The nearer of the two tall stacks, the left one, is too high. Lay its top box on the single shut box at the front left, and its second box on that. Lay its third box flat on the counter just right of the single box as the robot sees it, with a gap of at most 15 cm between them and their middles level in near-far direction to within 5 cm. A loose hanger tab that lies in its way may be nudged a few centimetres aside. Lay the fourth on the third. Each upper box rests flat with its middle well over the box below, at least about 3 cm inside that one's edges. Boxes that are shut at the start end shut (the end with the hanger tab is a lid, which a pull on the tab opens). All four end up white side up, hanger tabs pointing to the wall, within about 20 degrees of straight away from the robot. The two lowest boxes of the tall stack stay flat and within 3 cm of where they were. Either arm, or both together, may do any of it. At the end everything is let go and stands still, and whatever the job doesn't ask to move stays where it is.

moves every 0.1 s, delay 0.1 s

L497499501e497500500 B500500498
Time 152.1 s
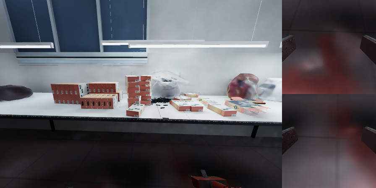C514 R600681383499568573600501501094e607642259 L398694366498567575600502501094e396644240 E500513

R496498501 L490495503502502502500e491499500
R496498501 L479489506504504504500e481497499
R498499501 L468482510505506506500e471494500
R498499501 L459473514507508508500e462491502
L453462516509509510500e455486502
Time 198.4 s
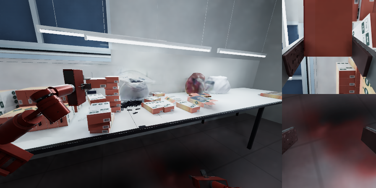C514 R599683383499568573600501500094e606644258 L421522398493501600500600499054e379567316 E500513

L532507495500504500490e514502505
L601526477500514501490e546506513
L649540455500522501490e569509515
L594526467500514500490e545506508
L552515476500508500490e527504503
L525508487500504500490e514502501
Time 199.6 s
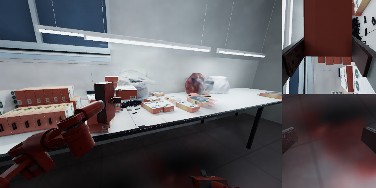C514 R599683383499568573600501500094e606644259 L470534382518501598499600499054e400570320 E500513

L504575514499493500490e505545493
L509596508499494501490e506557488
L515599495500497501490e506559483
L517585485e506550482
L513555486501501501490e504532487
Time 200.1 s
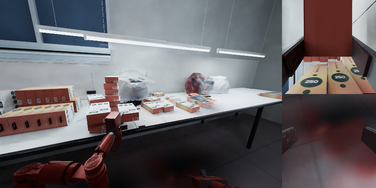C514 R599683383499568573600501500094e606644259 L474575384509501600500600499054e402593315 E500513

L506522493e501513494
L501504499
hold
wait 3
L500506499
L500512498500501500490
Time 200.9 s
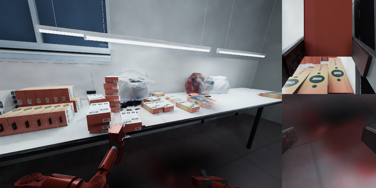C514 R599683383499568573600501500094e606644259 L477585381511500599500600500054e403601312 E500513

L500511499
L500510500
L500510500
L500508500
L500505500
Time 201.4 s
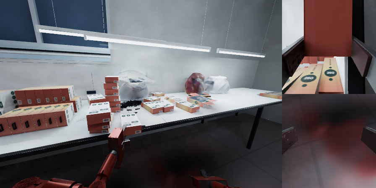C514 R599683383499568573600501500094e606644259 L477590381512500599500600500054e402603311 E500513

L500502500500500500514
L500501500500500500514
L500501500500500500507
hold
hold
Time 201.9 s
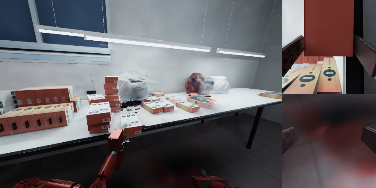C514 R599683383499568573600501500094e606644259 L477591381512499599500600501067e402604310 E500513

hold
L499500494500500500526
L498500488500500500526
L498500486500500500512
L499501486
L499501486
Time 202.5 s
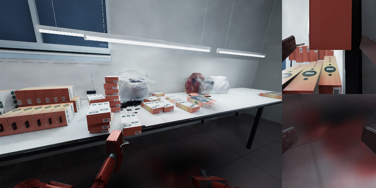C514 R599683383499568573600501500094e606644259 L476590377511499599500600501093e402605310 E500513

L498501486
L499500490e500509494
L515488500e517500500
L531477507
L538472508
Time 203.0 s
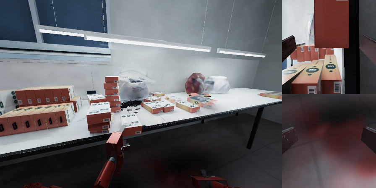C514 R599683383499568573600501500094e606644259 L479588373511500599500600500093e406606309 E500513

L538472508
L520483510
L503494512
L495500514
L496501514
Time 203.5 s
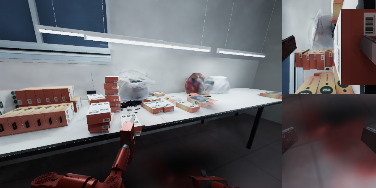C514 R599683383499568573600501500094e606644259 L491579378512499599500600501093e417599312 E500513

L496500514
L495500514e491492505
L495500513e491491505
L495500513
L496500514
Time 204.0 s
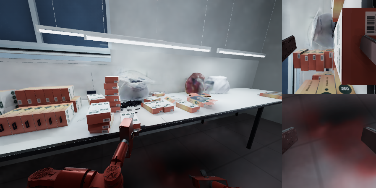C514 R599683383499568573600501500094e606644259 L488579385512499599500600501093e414596314 E500513

L495500514
L495500514
L496501514
L496501513
L495500513
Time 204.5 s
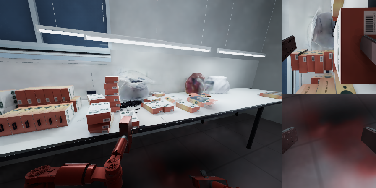C514 R599683383499568573600501500094e606644259 L486579393512499599500600501093e411594315 E500513

L499494501
L503488489
L502468492
L498451499499501500500
L493444504500502499500
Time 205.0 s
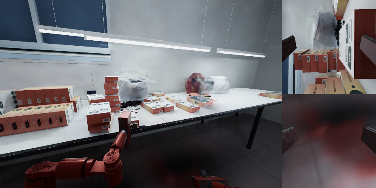C514 R599683383499568573600501500094e606644259 L485570393511500599499600500093e411589316 E500513

L490446505500502499500
L486448507500503500500
L483448509500504500500e480464506
L478450512500504500500e475466504
L475451513500505500500
